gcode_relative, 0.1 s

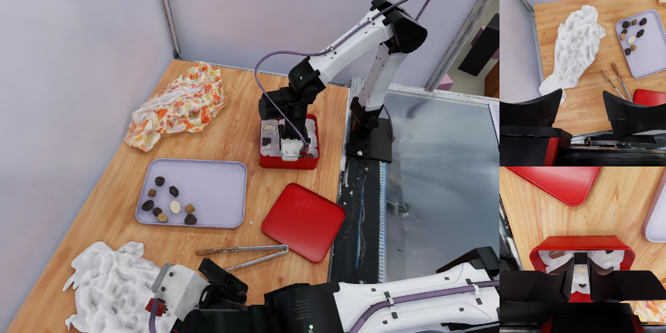R 211 -150 52, -6 34 -94, 98 18 0, 26. L 301 368 232, 75 -12 -64, -16 -99 0, 86. Camera 192 428 817, 14 -54 -83, -97 -24 -1

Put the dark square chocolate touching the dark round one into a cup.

T1 G91 G1 X0.0 Y0.0 Z0.0 A0.0 B0.0 C0.0 S19.8
